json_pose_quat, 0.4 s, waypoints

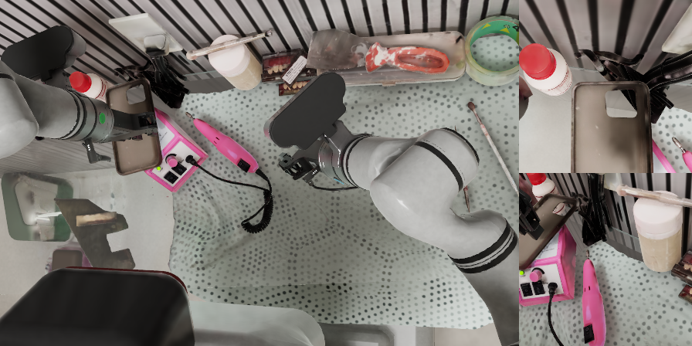R 282 -46 83, 23 52 -82, 69 -68 -24, 41. L 309 191 103, 11 3 -99, 23 -97 0, 18. Camera 140 -201 855, 13 26 -96, 3 -96 -26
{"right": {"position": [0.282, -0.046, 0.083], "rotation": [0.212, -0.893, -0.339, -0.208], "gripper": 0.041}, "left": {"position": [0.309, 0.191, 0.103], "rotation": [0.007, -0.992, -0.114, -0.054], "gripper": 0.018}}

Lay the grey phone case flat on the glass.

{"right": {"position": [0.284, -0.038, 0.080], "rotation": [0.212, -0.893, -0.339, -0.209], "gripper": 0.040}, "left": {"position": [0.312, 0.187, 0.103], "rotation": [0.008, -0.992, -0.114, -0.055]}}
